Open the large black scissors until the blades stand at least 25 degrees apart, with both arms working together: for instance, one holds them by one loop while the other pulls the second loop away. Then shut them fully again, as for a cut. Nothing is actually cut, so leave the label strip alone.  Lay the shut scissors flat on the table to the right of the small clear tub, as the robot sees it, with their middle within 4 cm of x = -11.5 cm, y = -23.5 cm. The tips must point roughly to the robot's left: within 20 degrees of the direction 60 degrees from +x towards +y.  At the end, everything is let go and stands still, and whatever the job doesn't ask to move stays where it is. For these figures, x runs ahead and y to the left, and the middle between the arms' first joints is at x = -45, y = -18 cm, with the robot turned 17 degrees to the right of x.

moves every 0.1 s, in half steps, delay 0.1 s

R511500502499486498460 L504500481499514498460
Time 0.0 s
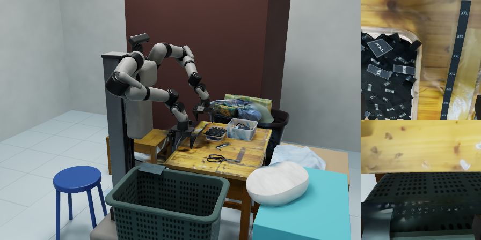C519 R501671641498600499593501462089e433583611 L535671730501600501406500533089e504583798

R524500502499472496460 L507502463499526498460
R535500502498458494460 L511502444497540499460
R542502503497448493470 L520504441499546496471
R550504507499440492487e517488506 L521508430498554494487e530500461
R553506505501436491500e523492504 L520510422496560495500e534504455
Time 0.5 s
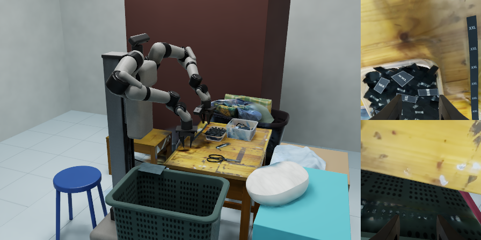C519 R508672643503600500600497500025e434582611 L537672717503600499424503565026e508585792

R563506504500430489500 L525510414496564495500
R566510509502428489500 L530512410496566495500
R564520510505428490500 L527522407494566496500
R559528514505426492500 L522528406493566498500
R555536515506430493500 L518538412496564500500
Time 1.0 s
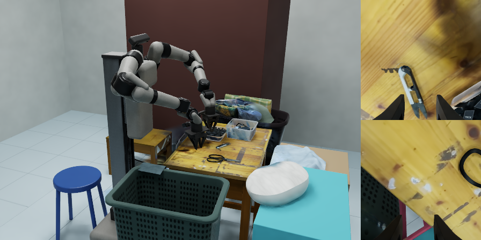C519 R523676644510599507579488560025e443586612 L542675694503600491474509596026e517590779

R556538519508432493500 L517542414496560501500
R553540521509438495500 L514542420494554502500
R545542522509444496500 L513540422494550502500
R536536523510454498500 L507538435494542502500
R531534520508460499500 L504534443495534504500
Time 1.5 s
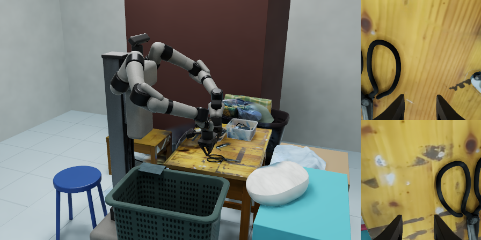C519 R535684646508598517538481591025e457597615 L546684676499599489523511597026e523600763

R519520516504478500500 L502520467495518504500
R506510515504494500500 L501510485
R502500510 L501504497
R500502504 L504504499
R498502505 L504504500
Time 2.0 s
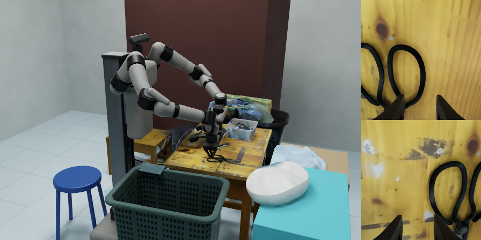C519 R538686647506598519530480593025e463602618 L546686672497599488531513594026e524604756

R497502503 L503504501
L503504501
L503504501
hold
hold
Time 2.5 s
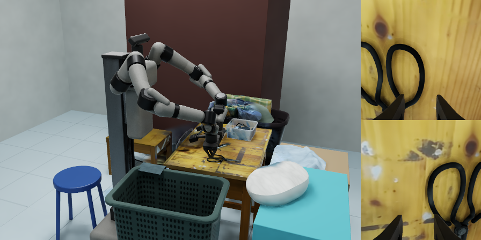C519 R537687647506598520530479593025e463603619 L546687672496599487530513594026e524605756

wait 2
R507516512502498499500 L503518497498498501500
R510528522 L507534495
R510530526504496499500 L503536497498498501500
R508526516 L495526493
R508522503 L496518491
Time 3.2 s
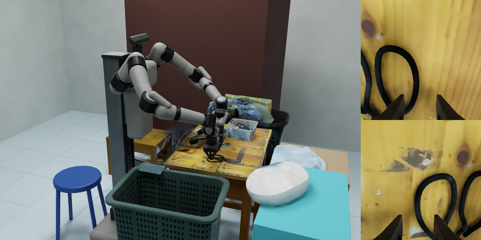C519 R538691651507597522527477594025e465606620 L547693672496599486529515595026e523608754

R503522501 L500516494
R503518503 L498514494
R505514502 L498510494
R506508500 L499506496
R506506500 L499506496
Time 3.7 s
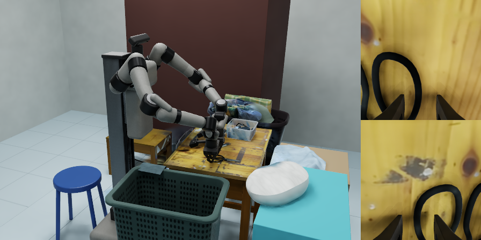C519 R538695652506597522527477594025e466609621 L547696671496599486529515595026e523610753

R506508500 L499508496
R506510500 L497510497
R506510500 L497508497
R504512500 L497510497
R504512499 L497510497
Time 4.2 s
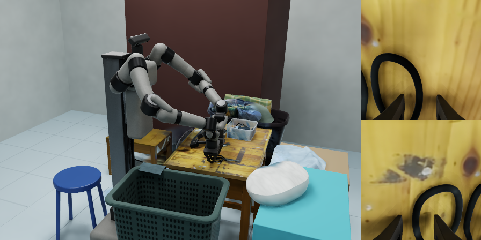C519 R539696652507597522526477594025e466610621 L547697671497599485529515594026e523610752

R504510499 L496508500
R502508499 L496508500
R502508499 L496508500
R502508499 L496508500
R502508499 L496508500
R502508499 L496508500
R502508499 L496508500
R502506499498502501475 L498506501501498502474
R500504500498502501475 L500504500501498502474
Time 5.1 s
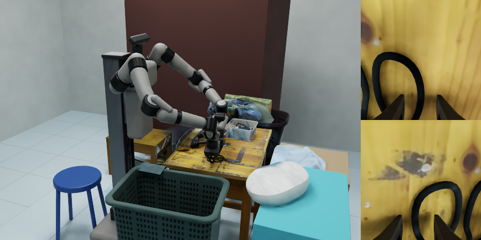C519 R539696653507597523527476593013e466610622 L548697671497599485529515594013e523611752

R500504500498502501487 L497502499501500502487
R499502496498502501494 L498504501500500500493
R500494489498494501494 L503494503500508500493
R504486481498486501494 L509486507500516500493
R508482476498472501494 L519482510502526499494
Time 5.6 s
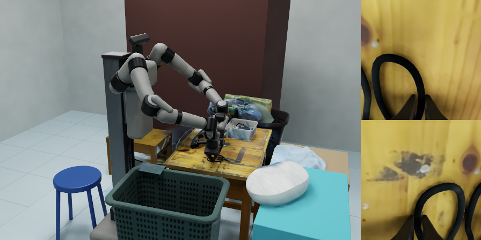C519 R539696652504597524520476595007e469611623 L547697671493599485537516592007e523610749

R512482470497464499494 L531478509501534497494
R517486472497462499494 L536482505499536496494
R514494475498462501494 L533490507500536496494
R504502488501476502494 L518500508503522497494
R499502498501492502494e515482511 L510500505502508499494
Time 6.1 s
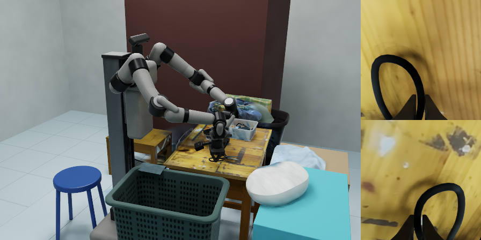C519 R543693647500597523493477597007e473612627 L552694673490599487560516579007e524609744

R491500505501516502494e494476489 L497500497502484499494
R486496509499534503494 L490496491499466498494
R484494508498536501494 L488492492500464494494
R486496508498530501494 L490492495502472495494
R489496504499524503494 L492492495502478495494
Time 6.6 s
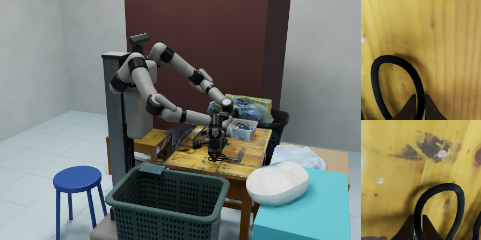C519 R541694652504597524516476596007e470609624 L549695672491599485540517590007e524609748

R493494494498514501494 L498492494500488496494
R493496494498508501494 L497494497501492497494
R492498497496508501494 L496494495501490497494
R493500498496510501494 L493494494501490497494
R491498499498510501494 L492494495501490497494
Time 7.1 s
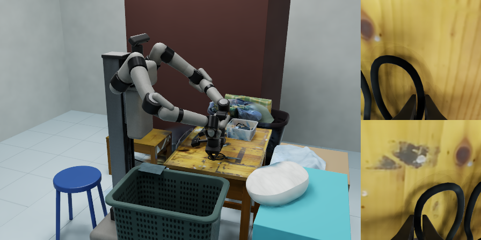C519 R540694653507597523526476594007e467608622 L548695671494599485531516594007e523609751

R493496503500510500494 L493492492501488497494
R493496505501506502494 L495492491500492496494
R497496503 L497492493
R499496503 L498490490
L498490490
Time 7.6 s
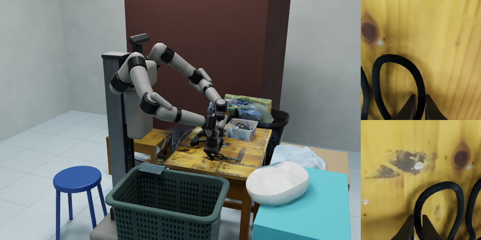C519 R539694653507597522530477593007e466607621 L547695671496599486526515595008e523609753

L498490490
L498490490
L496492491
L497494493
L498496494
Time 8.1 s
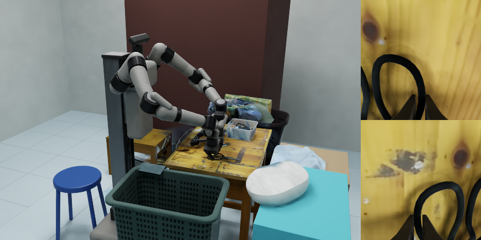C519 R539694653507597522530477592007e466607621 L547695671496599486526514596008e523609753

L499496496
L499496496
L499498496
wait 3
R500500500500500500520
R500500500500500500520
R500500500500500500517
R502500495
R502500495 L500502504
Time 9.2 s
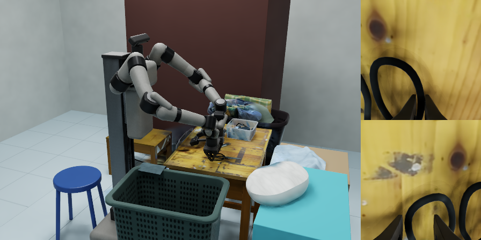C519 R539694653507597522530477592025e465606620 L547694670497599485525515596007e523609753

R502500495 L500502504
L500502504
R500484494
R496466491
R495438474 L485490510501486502494
R491420459 L470478518501470502494
R485426437 L454474532503452501494
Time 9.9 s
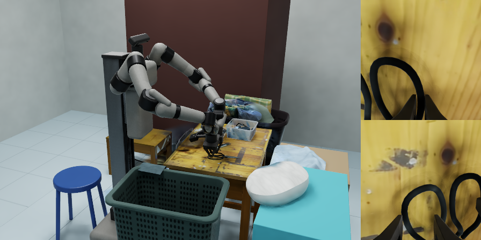C519 R538684651507597524530475592025e463601618 L543691670497599483516517597007e523608758

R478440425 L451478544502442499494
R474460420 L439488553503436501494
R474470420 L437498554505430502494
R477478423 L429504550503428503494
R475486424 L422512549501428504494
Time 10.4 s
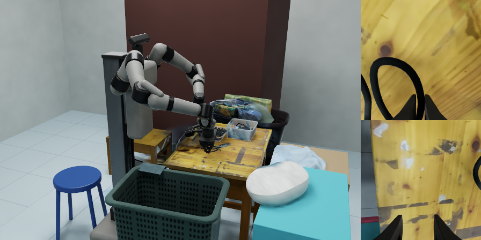C519 R531674634506597523529476593025e457593615 L530687680509599485459517590007e520607770

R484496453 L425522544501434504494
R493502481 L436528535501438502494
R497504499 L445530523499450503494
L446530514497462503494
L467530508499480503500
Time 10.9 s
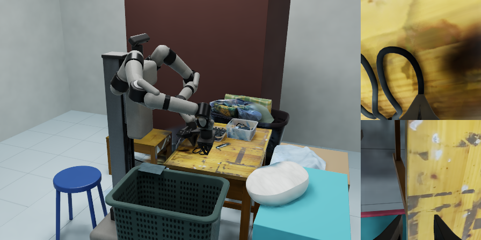C519 R530672628507597522530477593025e454592613 L516692688514599491421517558000e516617770

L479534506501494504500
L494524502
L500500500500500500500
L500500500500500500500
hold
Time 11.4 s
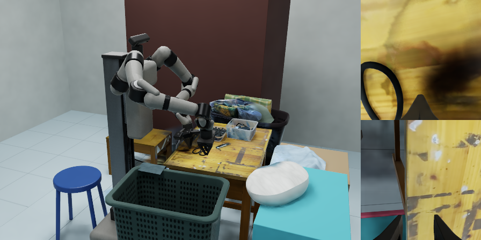C519 R530672628507597522530477592025e454592613 L513694688513599490419516557000e515621768

L498504501
L499504503
L513496495504498505536
L529486487507496508536
L551486476511494513528
L559502482516494513508
L548512492514494510500
L534518494512496508500
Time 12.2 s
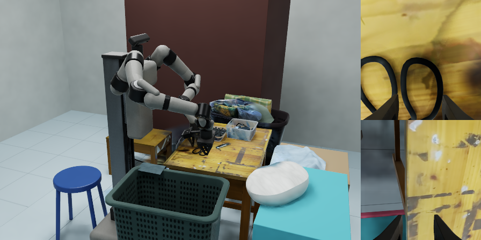C519 R530672628507597522530477592025e454592613 L522690681505600495417506555035e518618763

L528524496510496509500
L530520499509494507500
L517524506508496503500
L510528509505498502500
L508530510505496502500
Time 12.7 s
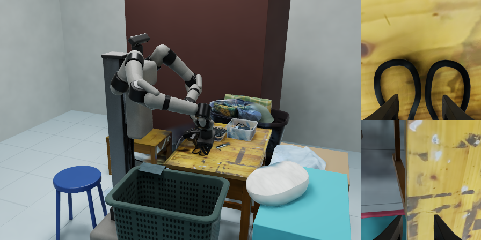C519 R530672628507597522530477592025e454592613 L526693679500600499417501555035e519618759

L507526512505496502500
L506524511
L508524510
L509528512
L509524512
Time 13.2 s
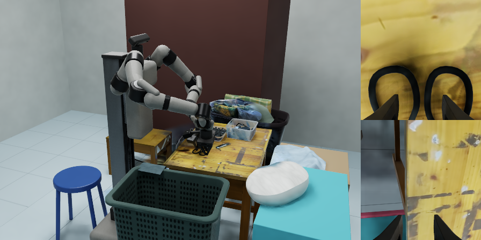C519 R530672628507597522530477592025e454592613 L526695679499600499417500555035e519619759

L508522510
L508522510
L508520510
L509518512
L511516511
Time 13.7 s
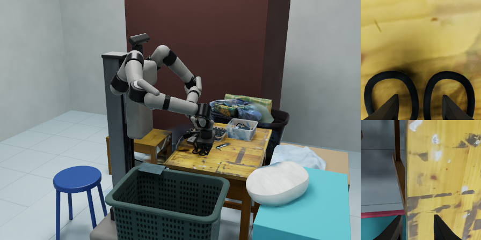C519 R530673628507597522530477592025e454592613 L525697679499600499417500555035e518620759

L511516511
L509514512
L509514512
L505512509
L505510509
L505512509
L503510507504498500464
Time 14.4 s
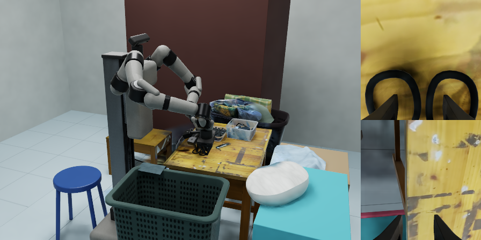C519 R530673628507597522530477592025e454592613 L526697679499600499416500555036e518620758

L500508506504498500464
L500504506502498499477
L498502505502498499483
L500490506502498499483
L500478506502500499483
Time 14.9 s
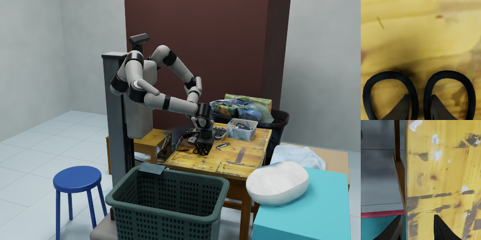C519 R530673628507597522530477592025e454592613 L526697680499600500416499554018e519620758

L497480503
L493484498
L487492499
L487494499
L487494499
L487494499
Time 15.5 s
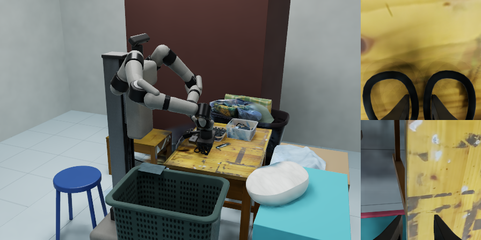C519 R529673628507597522530477592025e454592613 L527695680501600501416500554018e519619758

L491494499
L497496499
hold
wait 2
L486500503
L479500506
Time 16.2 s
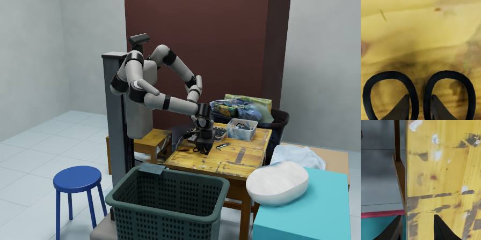C519 R530673628507597522530477592025e454592613 L526695680500600501416499554018e519619759

L481500505
L489504504
L490508502
L490508502
L492508501
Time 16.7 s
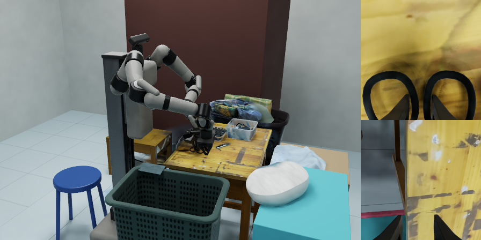C519 R530673628507597522530477592025e454592613 L521695682499600502416498554018e519619759

L495508498
L501512497
L504512499
L506512500
L507510502
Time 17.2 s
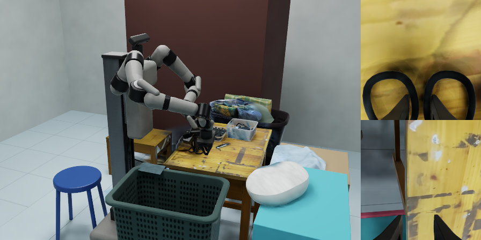C519 R530673628507597522530477592025e454592613 L520696682499600501416498554018e518620759

L509508501
L509508501
L509508501
L509508501
L507506502
L505506502
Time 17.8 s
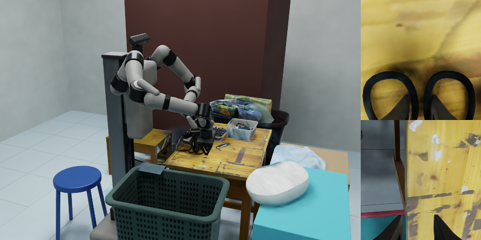C519 R530673628507597522530477592025e454592613 L520697681499600500416499554018e518620759

L505506502
L505504502
hold
hold
L501502502500500500517
L500502500500500500517
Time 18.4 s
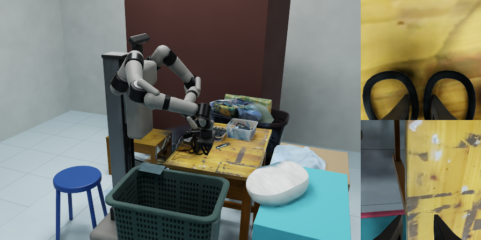C519 R530673628507597522530477592025e454592613 L521697682500600501416499554018e518621759

L501500502500498500515
hold
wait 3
L499486498
L499472498
L497440499
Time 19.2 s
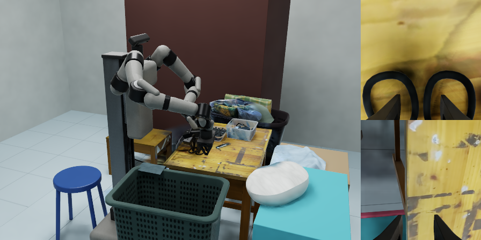C519 R530673628507597522530477592025e454592613 L522697682501600501415500553033e519619759

L494412496
L490406491
L491414493
L490446497
L488472496
